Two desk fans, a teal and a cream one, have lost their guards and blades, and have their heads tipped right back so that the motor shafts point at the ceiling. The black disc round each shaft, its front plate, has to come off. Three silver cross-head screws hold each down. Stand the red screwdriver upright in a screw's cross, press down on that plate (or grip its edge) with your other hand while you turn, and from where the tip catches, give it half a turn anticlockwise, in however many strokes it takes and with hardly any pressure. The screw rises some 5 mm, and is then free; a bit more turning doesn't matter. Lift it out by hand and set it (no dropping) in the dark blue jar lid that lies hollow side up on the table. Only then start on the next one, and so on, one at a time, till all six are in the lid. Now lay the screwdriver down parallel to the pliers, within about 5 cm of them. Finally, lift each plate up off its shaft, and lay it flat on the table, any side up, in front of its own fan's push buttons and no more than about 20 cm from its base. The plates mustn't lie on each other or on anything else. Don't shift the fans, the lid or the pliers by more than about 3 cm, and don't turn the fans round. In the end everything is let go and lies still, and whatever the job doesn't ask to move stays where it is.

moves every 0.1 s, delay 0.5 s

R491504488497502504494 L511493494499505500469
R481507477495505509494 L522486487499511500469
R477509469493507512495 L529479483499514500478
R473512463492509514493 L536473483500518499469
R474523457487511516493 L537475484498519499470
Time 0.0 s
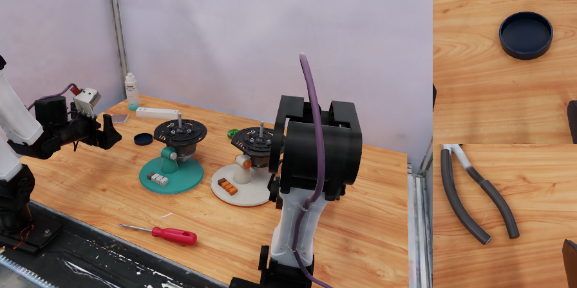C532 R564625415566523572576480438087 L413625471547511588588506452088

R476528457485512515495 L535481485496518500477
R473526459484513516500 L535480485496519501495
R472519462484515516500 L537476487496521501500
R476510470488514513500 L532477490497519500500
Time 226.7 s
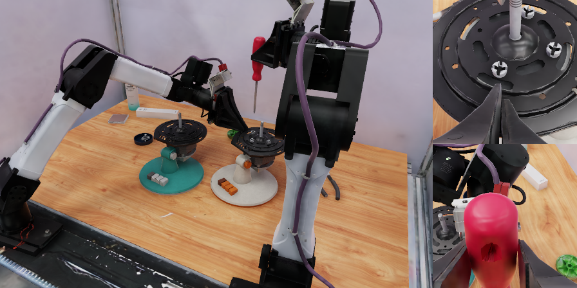C532 R522560450428502570570502572028 L514611454584507446446502416000

R500506501
R500504499
R500502499
hold
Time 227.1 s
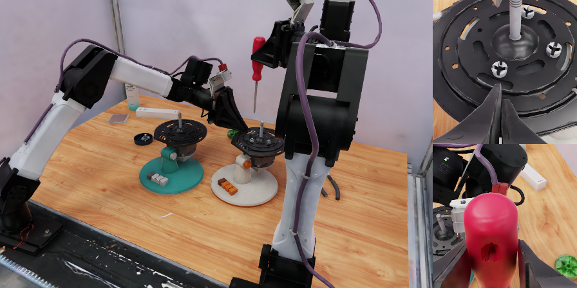C532 R522560450428502570570502572028 L514611454584507446446502416000

hold
hold
R500500500500504500490
R500501500500508500490
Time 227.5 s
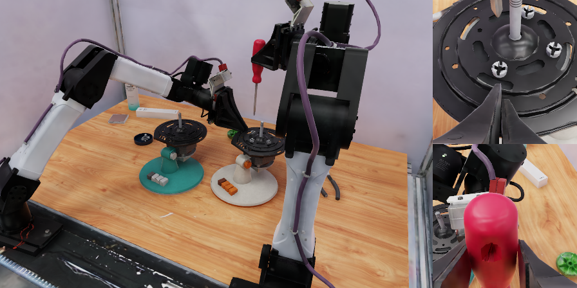C532 R522562451428503570570503572028 L514611454584507446446502416000

R501502500500516500490
R501496498502522499490
R502488497504527498490
R504481498506530497490
R507482501506532498490
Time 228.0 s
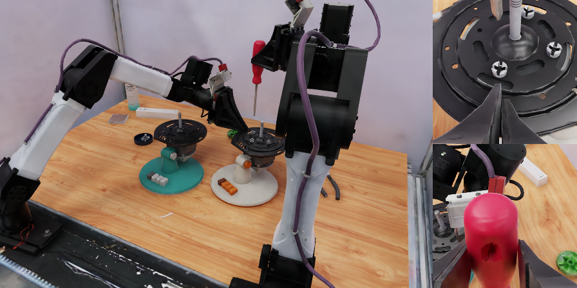C532 R523564451430504571571505570028 L514611454584507446446502416000

R510487503505533499490
R513491503504534499490
R515490503504535500490
R517487502505535500490
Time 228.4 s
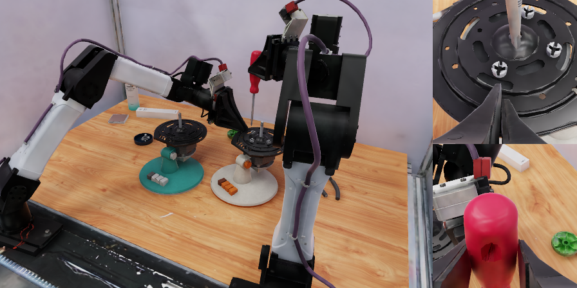C532 R521567450445507583584505555028 L514611454584507446446502416000

R517485501505536500490
R518485500506536501490
R519484499506536501490
R520484497506536501490
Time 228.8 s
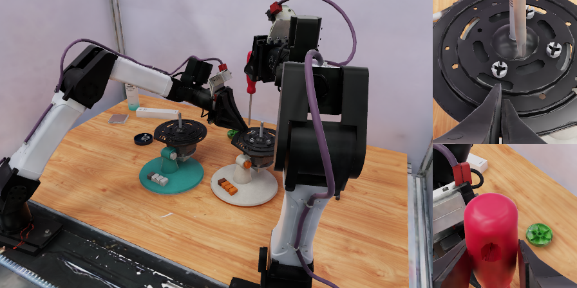C532 R519569450470509595595503530028 L514611454584507446446502416000

R522482497507537502490
R521482497508537502490
R520483498508537502490
R519485499507537502490
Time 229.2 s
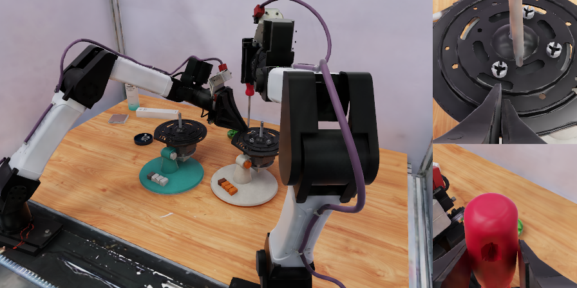C532 R518571451497510599600499503028 L514611454584507446446502416000

R519483499508537503490
R518477498510537503490
R517474497511536504490
R515476495511535504490
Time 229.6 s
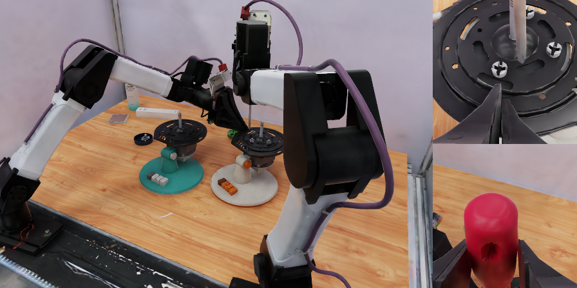C532 R519572450526509596596496474028 L514611454584507446446502416000

R514480494510533504490
R512483494509527504490
R510486494508521504490
R508488495508514504490
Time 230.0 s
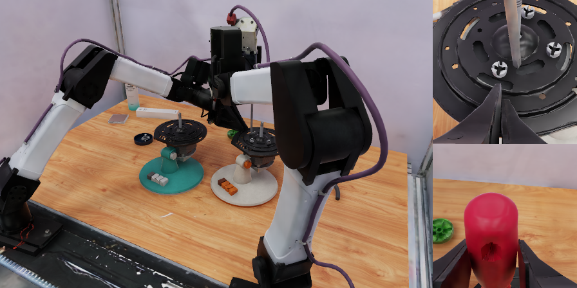C532 R520574451554508584584492447028 L514611454584507446446502416000

R506489496507509504490
R503489498507506504490
R501489500506503503490
R500490501505502503490
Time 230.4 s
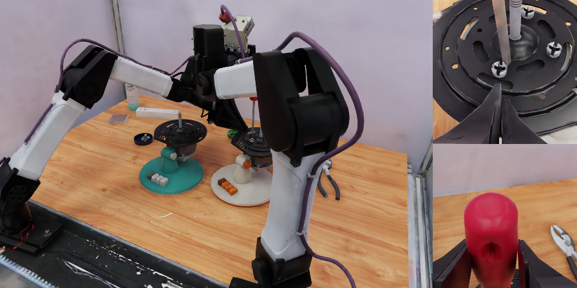C532 R522574450574505567567493426028 L514611454584507446446502416000

R499491502505501503490
R499492502504501502490
R499492502503501502490
R499493502503501502490
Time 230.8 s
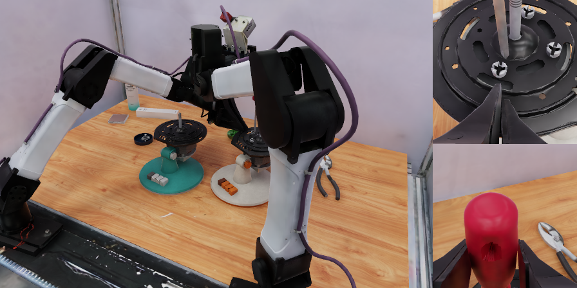C532 R523573449578504563563495423028 L514611454584507446446502416000

R499494501
hold
hold
hold
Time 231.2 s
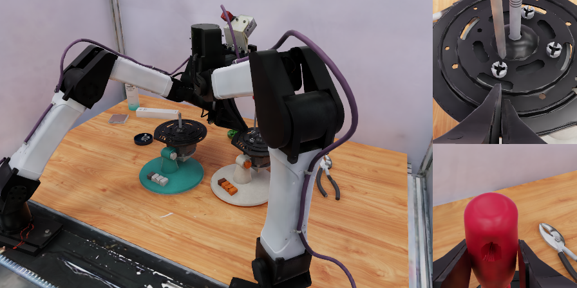C532 R523573450578503562562498422028 L514611454584507446446502416000

hold
R501503499498500499490
R501504499497500498490
R500505500497500498490
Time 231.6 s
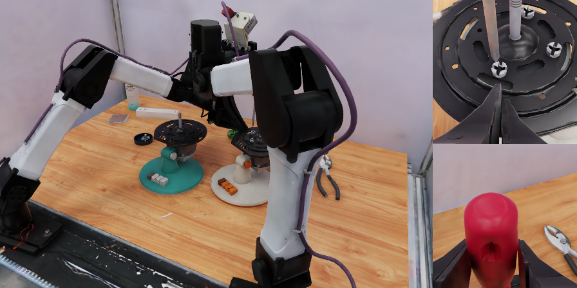C532 R522571450578503562562501421028 L514611454584507446446502416000

R500506500497500498490
R500506500497500498490
R500505500497500498490
R500504499497500498490
R501504499497500498490
R500504499497500498490
R501504499
R501504499
R501504500
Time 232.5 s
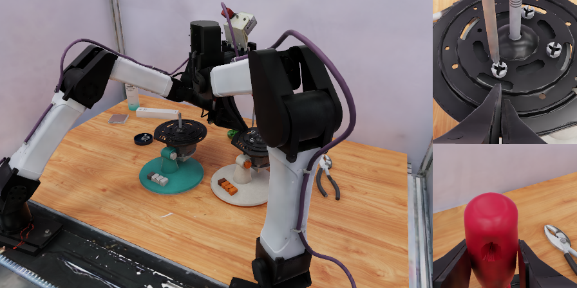C532 R522571450579503562562500421028 L514611454584507446446502416000

R500503500
R500503500
R500502500
R500501499
R500501499
hold
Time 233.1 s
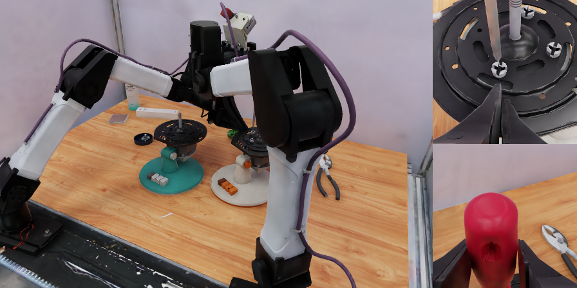C532 R522572450579503562562498421028 L514611454584507446446502416000

R500501500
R500502500
R500502501
R499503501
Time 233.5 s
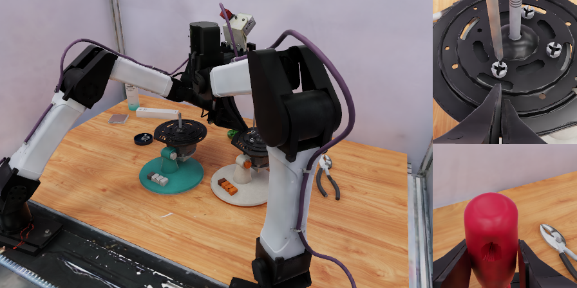C532 R522572450579503562562497421028 L514611454584507446446502416000

R499504501
R499505501
R499505502
R499505502499500500490
R499504502
R499504502
R499505502
R499507503499500500490
R499506503
R499505502
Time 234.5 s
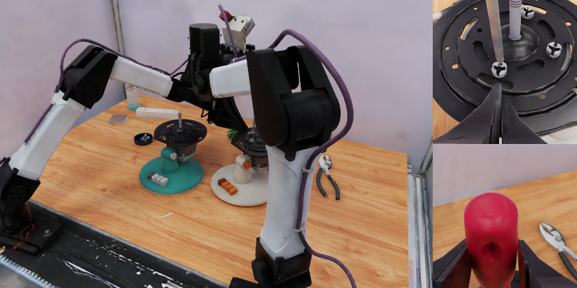C532 R522573451579504562562496422028 L514611454584507446446502416000

R499505502
R499505502
R499505502
R499505502
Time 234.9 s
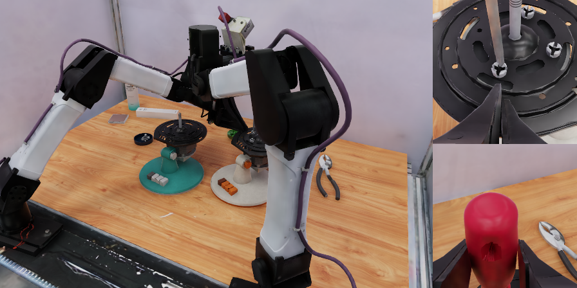C532 R522574451579504562562495422028 L514611454584507446446502416000

R499505502
R499504501
R500503501
R500503501
R499503501
R499503501
R499503501
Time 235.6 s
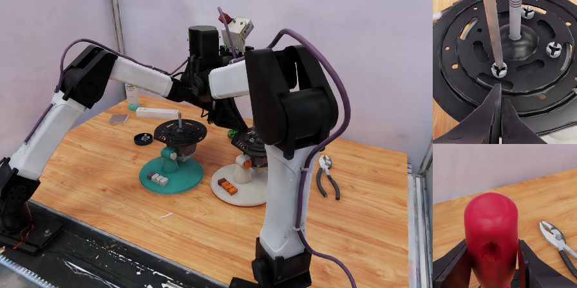C532 R522574451579504561561496421028 L514611454584507446446502416000

R499502502
R498501502501498500490
R498501502
R498500502
R499500500500499500490
R500501500
R500503500498497500490
R499505501498495499490
R499507501497489499490
R499510500496483500490
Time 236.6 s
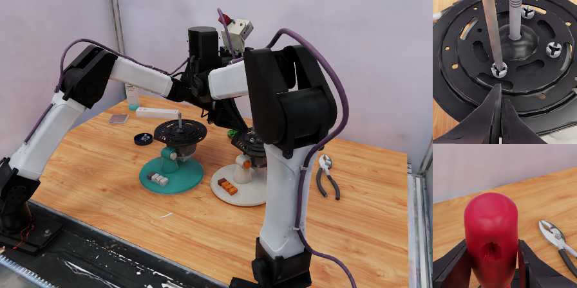C532 R522575451579504561561495421028 L514611454584507446446502416000

R499511501495476500490
R497511501494471500490
R494512502494468500490
R494513502494467500490
R493513501494467500490
R493514500493467500490
R492515499493466500490
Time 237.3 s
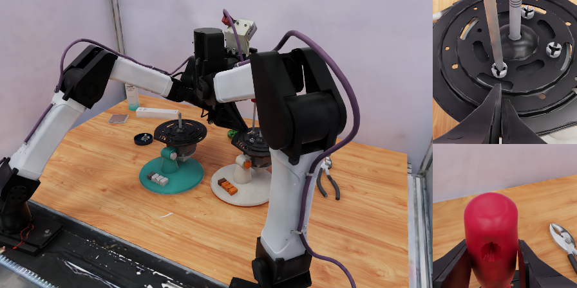C532 R522575451569504572572497431028 L514611454584507446446502416000

R491516498493466500490
R490516497494466499490
R489516496494466499490
R488516495494466499490
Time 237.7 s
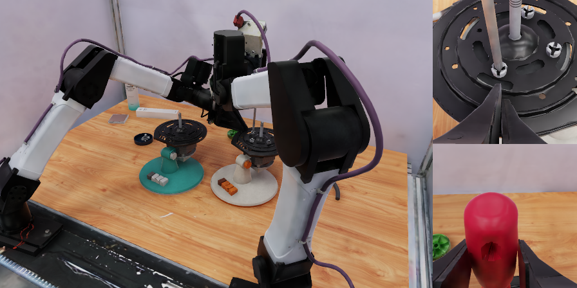C532 R523575451547505588588499453028 L514611454584507446446502416000

R488516494494465499490
R487515492495465500490
R487514491495465500490
R487513490496466500490
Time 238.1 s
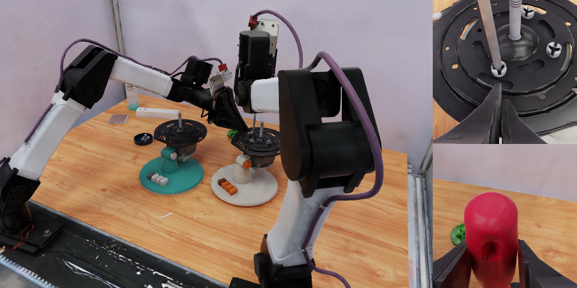C532 R524575452518506598598502482028 L514611454584507446446502416000

R487512491496466500490
R488511491497466500490
R488510491497466500490
R489509490498466499490
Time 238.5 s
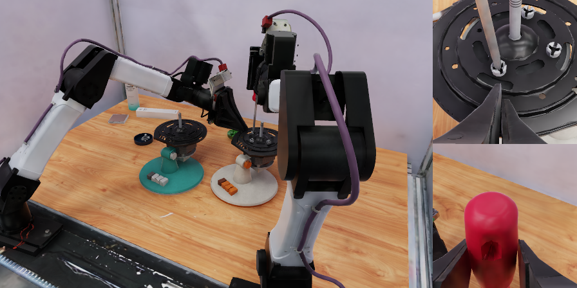C532 R524575452493506600600504507028 L514611454584507446446502416000

R489508490498466499490
R489507489499466499490
R490505489500466499490
R491502488502466499490
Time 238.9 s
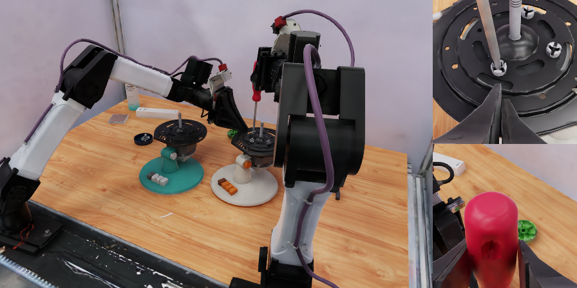C532 R524575452466505594594505534028 L514611454584507446446502416000

R492499487503466498490
R493498486504471498490
R494497486505475498490
R496494487506487497490
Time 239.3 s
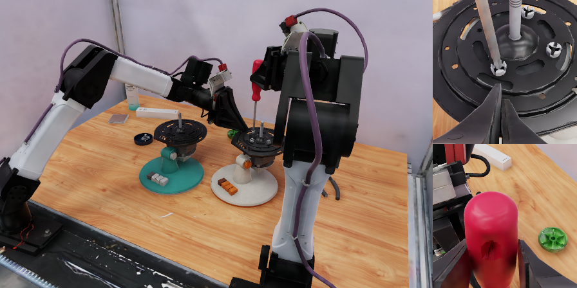C532 R523575453441505581581506559028 L514611454584507446446502416000

R497490489506496497490
R498485490507503497490
R499481491509508496490
R501477491509508496490
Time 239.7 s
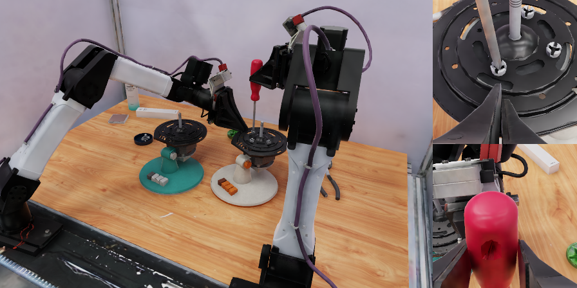C532 R522575453422503563563506577028 L514611454584507446446502416000

R501474492509507496490
R500471493508505497490
R500468492507505497490
R500463491506505498490
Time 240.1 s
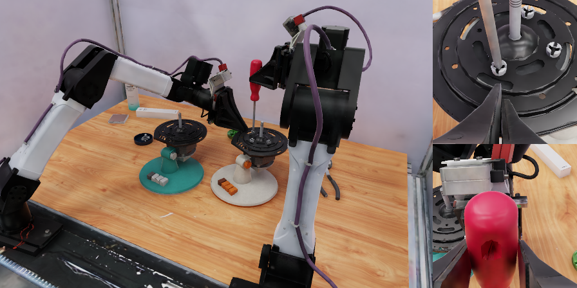C532 R522575452422503562562505578028 L514611454584507446446502416000

R499459491505504498490
R499455490505503498490
R497451489506501498490
R496454488507500497490
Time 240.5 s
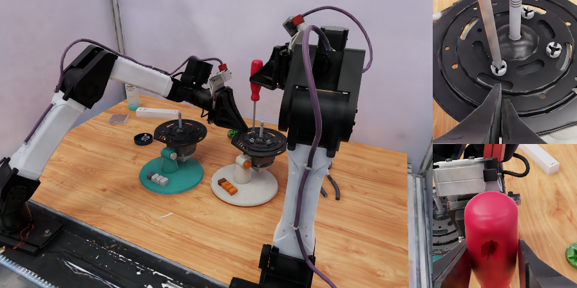C532 R522575453425504567567506574028 L514611454584507446446502416000

R496459489509499496490
R497464490510499496490
R497466490511499496490
R497466491512499495490
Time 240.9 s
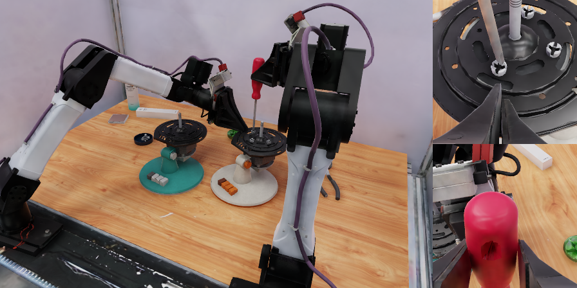C532 R523572453428506570570511571028 L514611454584507446446502416000

R497465491512500495490
R498467492512500495490
R498474494510500496490
R499486497506500497490
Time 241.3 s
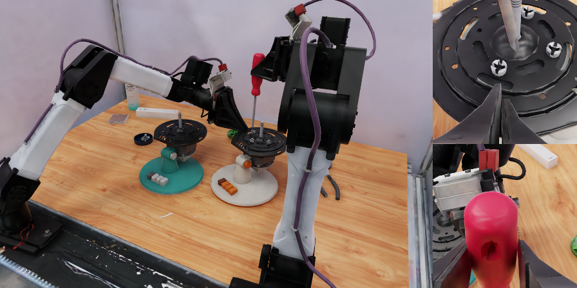C532 R523571453428507569570513571028 L514611454584507446446502416000

R501499502
R502506504
R501507503
R501507503
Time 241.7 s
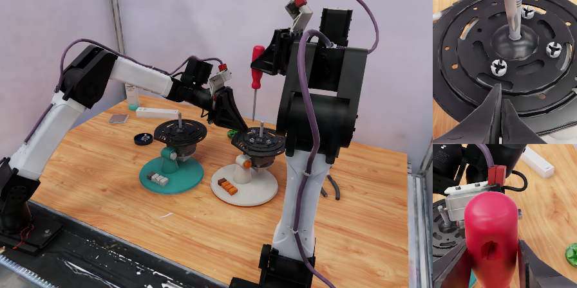C532 R522561450428503570570504571028 L514611454584507446446502416000

R501507503
R501507503
R501506503
R501505502
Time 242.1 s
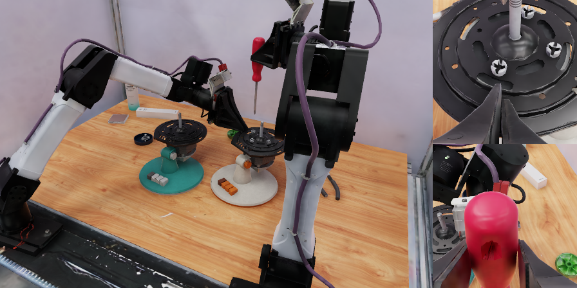C532 R522560450429503570570502571028 L514611454584507446446502416000

R500502501
hold
hold
hold
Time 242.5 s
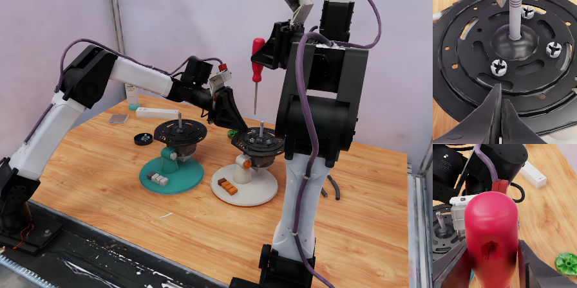C532 R522561450428503570570502571028 L514611454584507446446502416000

R500501500500504500490
R500502500500508500490
R501503500500515500490
R501503499500522500490
R502498497502527500490
R504492498503529499490
R507491499503531500490
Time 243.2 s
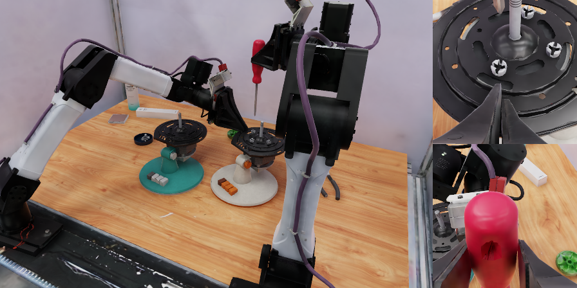C532 R523562451430504571571503570028 L514611454584507446446502416000

R510494502502532500490
R512499502501534501490
R514500502501534501490
R516500501502535501490
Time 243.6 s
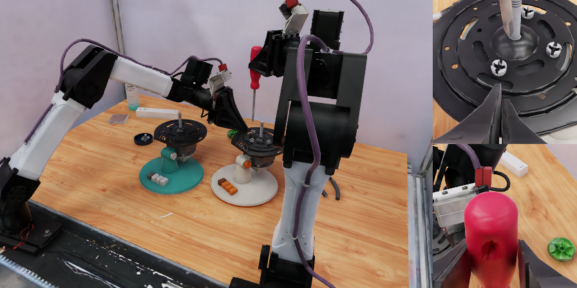C532 R520565450446505584584503553028 L514611454584507446446502416000

R517499499502535501490
R518498498502536501490
R519495497503536501490
R521494496504536502490
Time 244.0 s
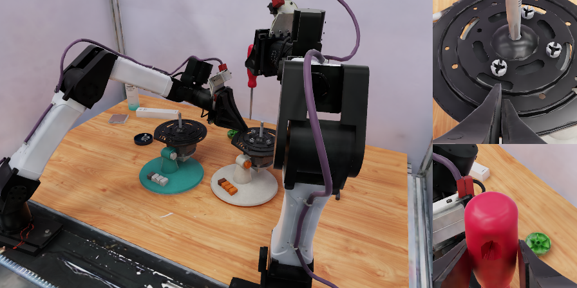C532 R519565451467506594594501533028 L514611454584507446446502416000

R522495495504536502490
R522495494504536502490
R521495495505536502490
R520497497504536502490
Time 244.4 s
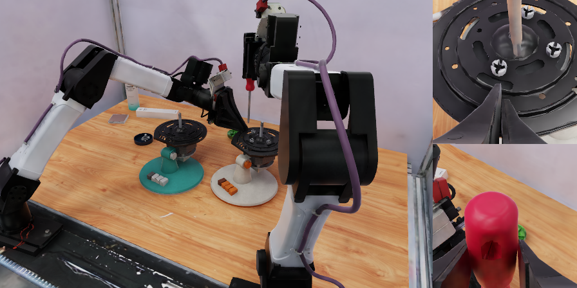C532 R518567451493507600600500507028 L514611454584507446446502416000

R520497498504536502490
R519492497505536502490
R518485495508536502490
R517483493509536503490
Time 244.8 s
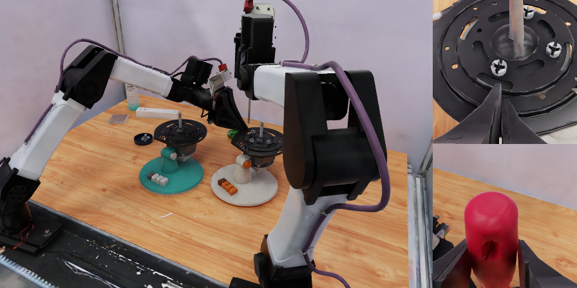C532 R519567450521507598598498479028 L514611454584507446446502416000

R516486492508536503490
R515490491507534503490
R514493491506533502490
R512495490506527502490
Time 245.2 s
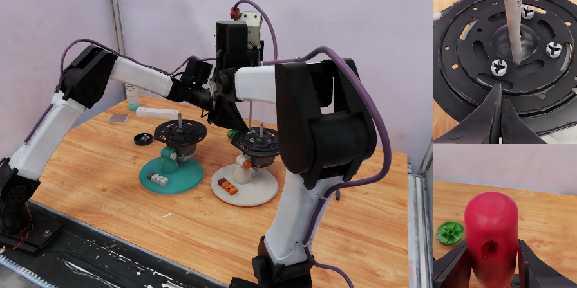C532 R519571451548508587588494453028 L514611454584507446446502416000

R511496490505521502490
R509498490504514502490
R507497492503509502490
R504496495503506502490
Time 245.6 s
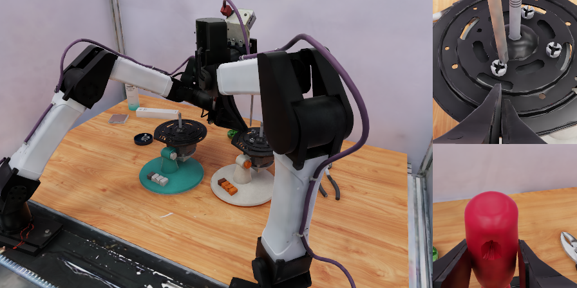C532 R520570452571504571571495429028 L514611454584507446446502416000

R502497497503504501490
R501497498502503501490
R501497498502502501490
R501499498
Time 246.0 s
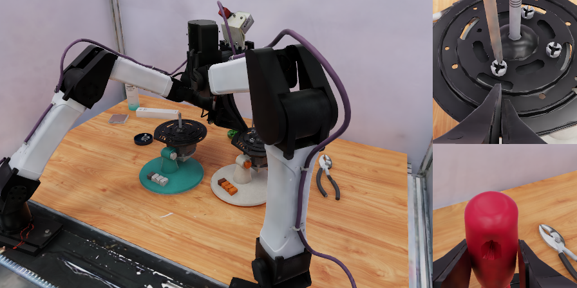C532 R522571451581503559559497419028 L514611454584507446446502416000

R500499498
R500499498
hold
hold
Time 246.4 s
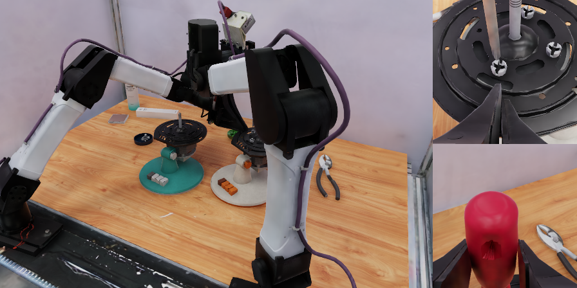C532 R523571450582503558558499418028 L514611454584507446446502416000

hold
hold
R500500501
R500501502
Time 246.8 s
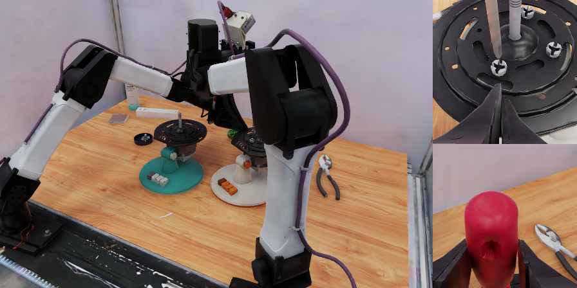C532 R523571450582503557557499418028 L514611454584507446446502416000

R500502502499500500490
R499504503
R500504502
R500505501
R501504500
R501504500
R501504500
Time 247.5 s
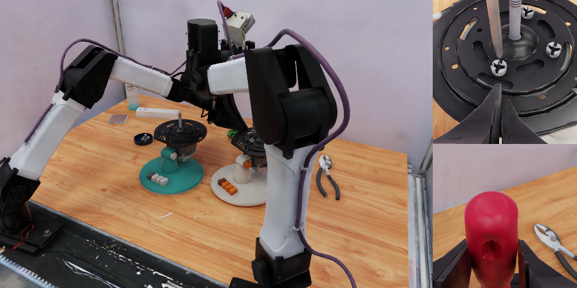C532 R523570450583503556556500417028 L514611454584507446446502416000

R501504500
R501504500
R501504500
R501503500
R500502500
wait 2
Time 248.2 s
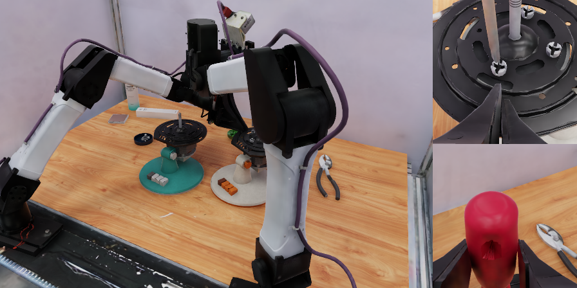C532 R522571450583503556556500417028 L514611454584507446446502416000

hold
hold
hold
R501500500
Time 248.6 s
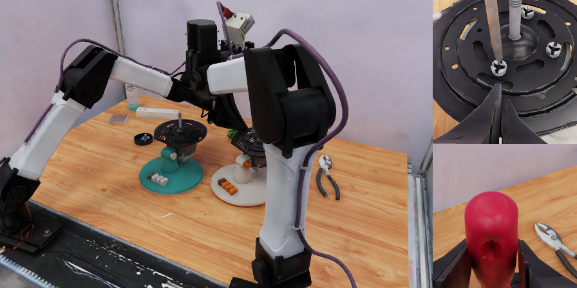C532 R522571450583503556556499417028 L514611454584507446446502416000

R502501500
R501501501
R501502501500501500490
R500503501499500499490
R500504502
R501503501
R501502501
R501502501
R501503501
R500505502499500499490
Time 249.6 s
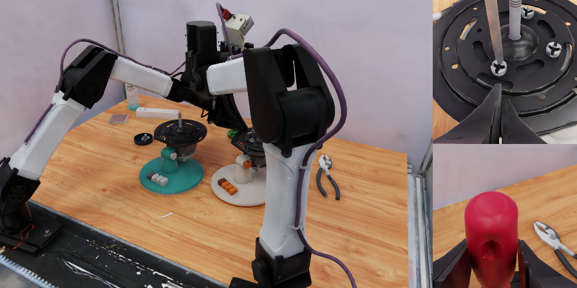C532 R522572451583503556556498417028 L514611454584507446446502416000

R500506503
R500506502
R501504501
R501504501
R501504501
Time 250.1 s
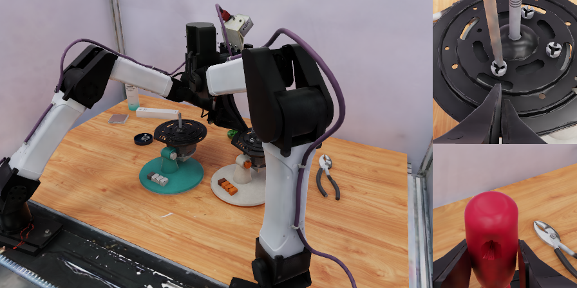C532 R522573451583503556556497417028 L514611454584507446446502416000

R501504501
R501504501
R500504501
R500504500
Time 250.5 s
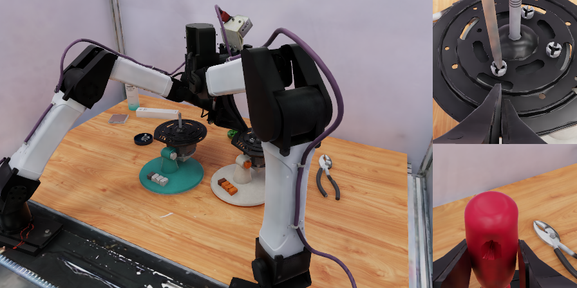C532 R522573451583503556556496418028 L514611454584507446446502416000

R500504500
R500504500
R500503500
R499504500
R500503500
R500503500
